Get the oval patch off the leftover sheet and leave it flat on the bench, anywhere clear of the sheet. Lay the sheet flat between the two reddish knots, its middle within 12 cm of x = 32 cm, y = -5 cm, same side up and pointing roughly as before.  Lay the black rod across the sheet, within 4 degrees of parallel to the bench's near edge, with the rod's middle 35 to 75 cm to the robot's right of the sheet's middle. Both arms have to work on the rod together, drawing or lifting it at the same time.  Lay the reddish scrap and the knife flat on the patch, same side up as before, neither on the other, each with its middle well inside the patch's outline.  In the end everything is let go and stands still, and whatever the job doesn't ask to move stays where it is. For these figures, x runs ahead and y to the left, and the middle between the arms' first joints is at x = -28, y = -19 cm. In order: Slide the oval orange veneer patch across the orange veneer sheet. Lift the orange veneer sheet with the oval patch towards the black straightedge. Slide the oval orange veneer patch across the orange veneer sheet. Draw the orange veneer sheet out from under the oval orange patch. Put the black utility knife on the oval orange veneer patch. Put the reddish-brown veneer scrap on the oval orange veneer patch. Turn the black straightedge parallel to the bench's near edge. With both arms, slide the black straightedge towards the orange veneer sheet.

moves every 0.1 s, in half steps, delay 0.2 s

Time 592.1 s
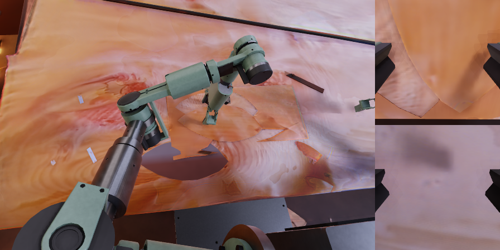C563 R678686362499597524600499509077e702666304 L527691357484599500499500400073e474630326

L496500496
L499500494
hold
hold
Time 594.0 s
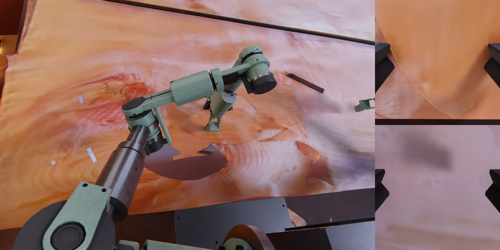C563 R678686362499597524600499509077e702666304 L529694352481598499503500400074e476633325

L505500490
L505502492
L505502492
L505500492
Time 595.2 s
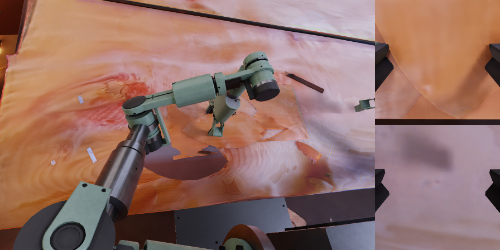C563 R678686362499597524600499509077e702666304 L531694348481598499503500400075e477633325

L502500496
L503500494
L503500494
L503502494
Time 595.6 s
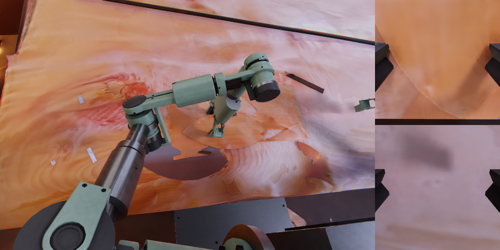C563 R678686362499597524600499509077e702666304 L532695347482598499503500400075e477632325

hold
Le497492506
Le497492506
hold
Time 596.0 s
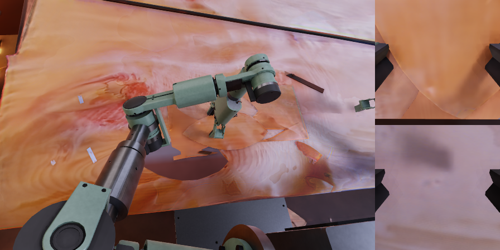C563 R678686362499597524600499509077e702666304 L532695346482598499503500400075e477632325

hold
hold
L502500496
L505500490
L505500488
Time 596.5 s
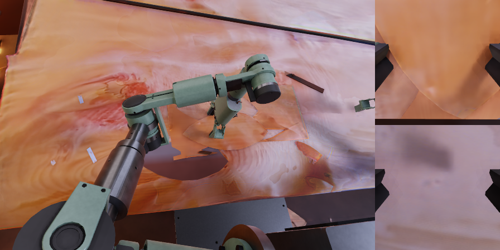C563 R678686362499597524600499509077e702666304 L532695346482598499503500400075e477632325

L505502490
L503502492
L503500494
L503500494
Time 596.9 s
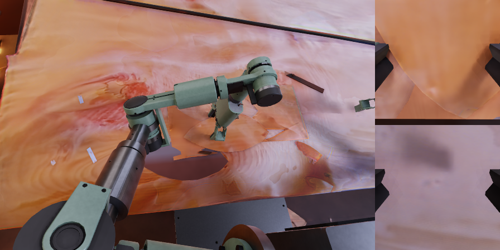C563 R678686362499597524600499509077e702666304 L533695344482598499503500400075e477632325

L503502494
L503502494e497490506
L503500494e497488508
L502500496
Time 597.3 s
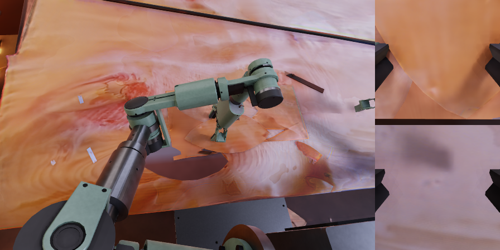C563 R678686362499597524600499509077e702666304 L534695343481598499503500400076e478633325

L503500494
L503500494
L502502496
L502500496
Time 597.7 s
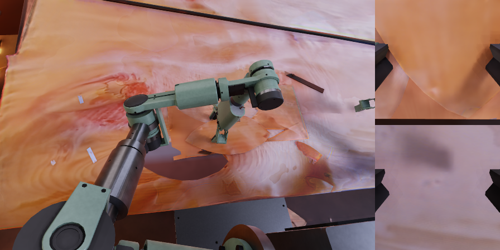C563 R678686362499597524600499509077e702666304 L534695341482598499503500400076e478632325

L503500494
L505500494
Le497490506
L502500496e497488508
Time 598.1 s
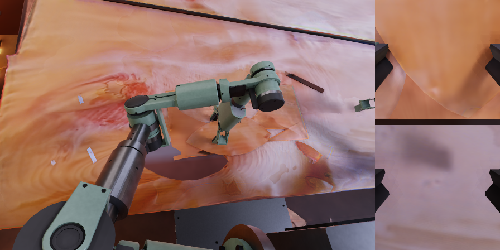C563 R678686362499597524600499509077e702666304 L535695341482598499503500400076e478632325

L502500496
hold
hold
hold
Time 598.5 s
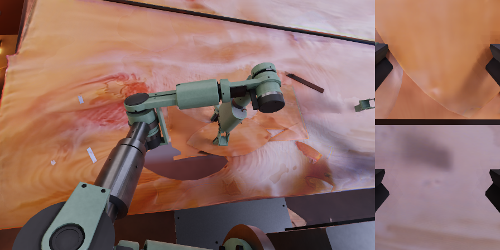C563 R678686362499597524600499509077e702666304 L535695340482598499503500400076e478630326

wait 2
L500488502
L498478504
L497476506
L500474504500500500490
L500472502500500500490
L500476502500500500493
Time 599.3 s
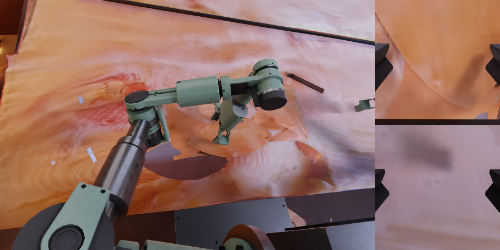C563 R678686362499597524600499509077e702666304 L535692339481598498502499400075e478629327

L500488502
L500496502
hold
hold
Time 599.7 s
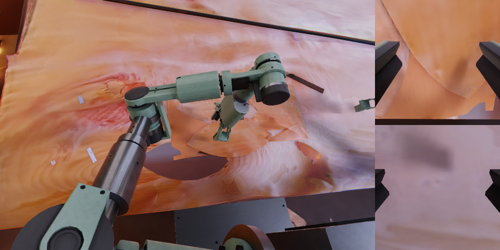C563 R678686362499597524600499509077e702666304 L535688340482598498501498400064e478627328

L501504514e497490506
L503510549496500498500e490460521
L504510597495498491500e480426534
L499498643499492486500e474404539
L492478670506486481500e474398535
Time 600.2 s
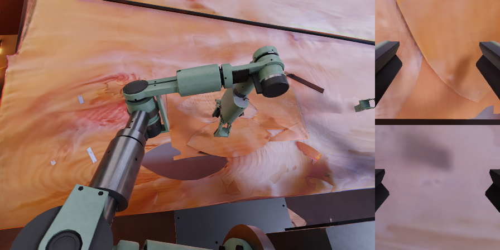C563 R678686362499597524600499509077e702666304 L536689347484599495501496400064e477621331

L487464666512486479500e477412526
L486468613511490487500e484442514
L493484544505496494500e495476506
L501496508
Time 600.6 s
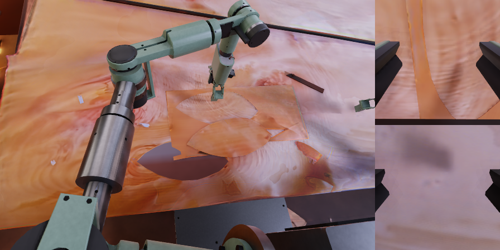C563 R678686362499597524600499509077e702666304 L534685380497600500509500400064e472603337

hold
hold
hold
L500510500e502506498
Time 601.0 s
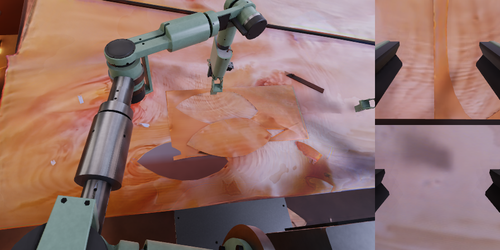C563 R678686362499597524600499509077e702666304 L534683383499600501509501400064e472600338

L500530498e504516496
L500534498e504518496
L500518498e504510498
L502504500
hold
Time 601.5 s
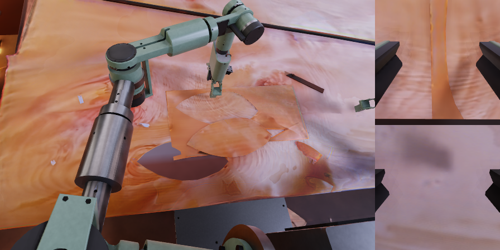C563 R678686362499597524600499509077e702666304 L534688382499600501509501400064e472603337

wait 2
L498502500
L498504500
L500506500
L500506500
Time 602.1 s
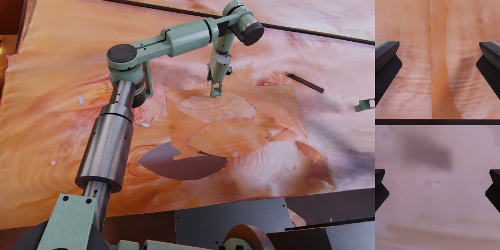C563 R678686362499597524600499509077e702666304 L534689382499600501509501400064e472603337

L498504502
L500504502
L500506500
L500506500
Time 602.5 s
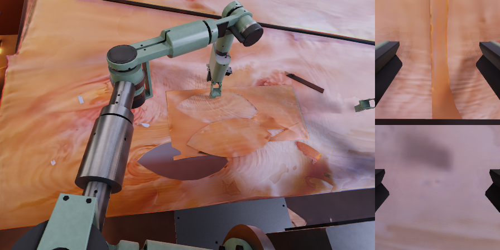C563 R678686362499597524600499509077e702666304 L534690383499600501509501400064e472604337

L498504500
L498504500
hold
hold
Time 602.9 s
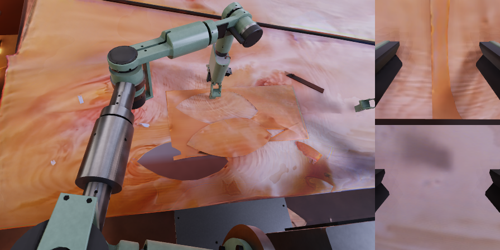C563 R678686362499597524600499509077e702666304 L534691383499600501509501400064e472604337

hold
hold
hold
L500498500
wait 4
L500500500500500500460
L500500500500500500460
L500500500500500500460
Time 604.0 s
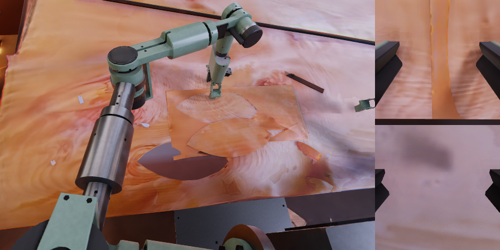C563 R678686362499597524600499509077e702666304 L534691383499600501509501400059e472604337

L502500500500500500475
L498500500500500500494
L498496502
hold
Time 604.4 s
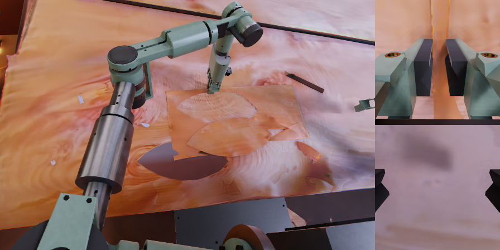C563 R678686362499597524600499509077e702666304 L534690383499600501509501400011e472604337

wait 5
L500492500
L500486500
L500492500
hold
hold
hold
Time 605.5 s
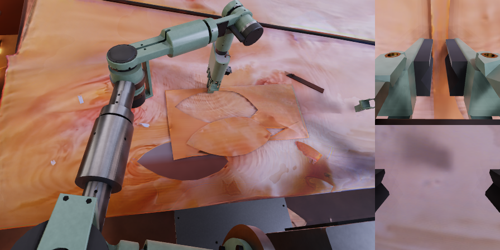C563 R678686362499597524600499509077e702666304 L534689383499600501509501400011e472603337

L500500498502500500500
L500502500506500501500
L500504500508500501500
L500504500508500501500
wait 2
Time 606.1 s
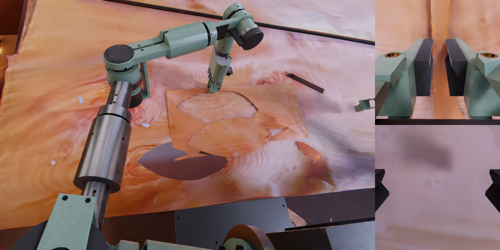C563 R678686362499597524600499509077e702666304 L534689383499600505509505401011e470603337

hold
hold
R488502501500496500500e494500501
R452508499498486504500e477504508
R406514496493474505500e456504517
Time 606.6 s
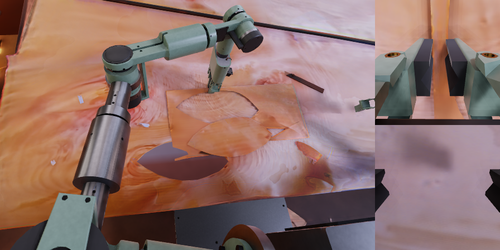C563 R678686362499597524600499509077e702666304 L534689383499600506509506401011e470604337

R362518490491460507500e435504525
R329516478491448507500e417504527
R305512463491440507500e400500532
R288504448493432505500e390492533
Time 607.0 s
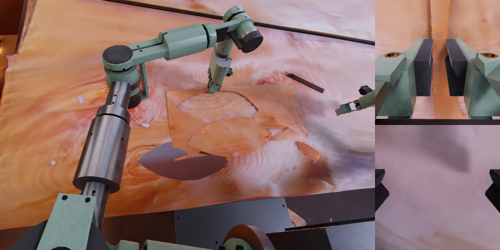C563 R660689361491598519596503527077e693667308 L534689383499600506509506401011e470604337

R286496427496428504500e384484532
R296492410498424500500e380476528
R316492398501424494500e381468524
R338492392505426490500e385462520
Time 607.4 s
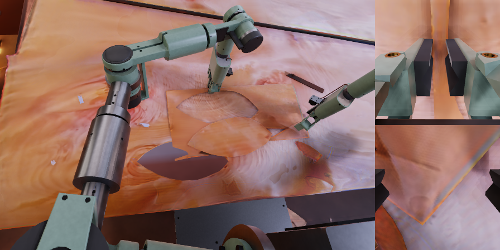C563 R610690347481598504566509575077e667665315 L534689383499600506509506401011e470604337

R364494393509428489500e392458515
R392498400511434487500e401458508
R419502411512442485500e413458503
R441504427512452485500e425460502
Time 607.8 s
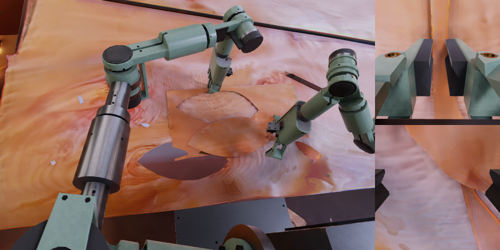C563 R577690325488599500516502599077e644657319 L534689383499600506509506401011e470604337

R459506445511462487500e440466500
R476506463511472489500e456474497
R486502480507484493500e474484497
R495500493e490494499
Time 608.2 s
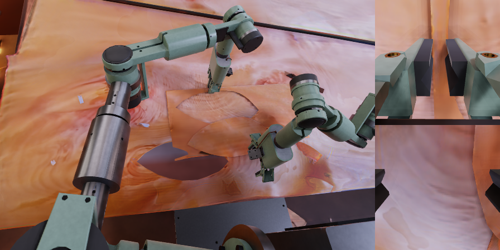C563 R566691311497600505485495599077e630650319 L534689383499600506509506401011e470604337

hold
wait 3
R498514500e506506497
R498540500500498500500e517516494
R500546500e519518494
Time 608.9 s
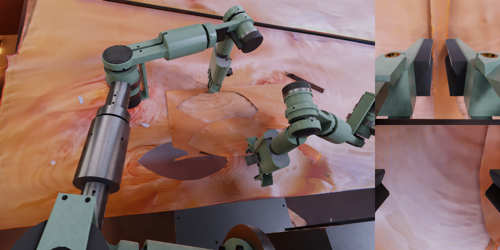C563 R564692309500600507478493597077e627649319 L534689383499600506509506401011e470604337

R502524500e510510497
R500504500
hold
hold
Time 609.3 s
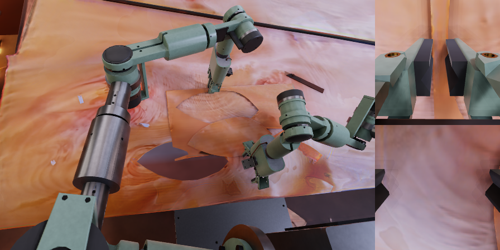C563 R564698308500600507477493597077e629651318 L534689383499600506509506401011e470604337

hold
R500502500
R500504500
R500504500
R500504500
R500504500
R500506500
